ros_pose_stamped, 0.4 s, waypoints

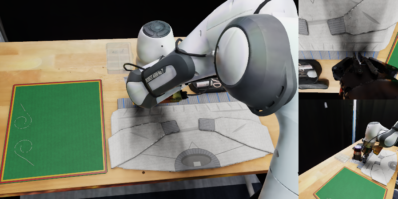R 574 127 23, 8 0 -100, -6 100 0, 11. Camera -8 214 856, 57 -10 -81, -6 -100 8
pose: {position: {x: 0.5743, y: 0.1274, z: 0.0232}, orientation: {x: -0.032, y: 0.999, z: 0.001, w: 0.039}}
gripper: {position: 0.0115}

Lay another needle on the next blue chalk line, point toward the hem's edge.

pose: {position: {x: 0.5712, y: 0.1330, z: 0.0441}, orientation: {x: -0.034, y: 0.999, z: 0.001, w: 0.037}}
gripper: {position: 0.0167}
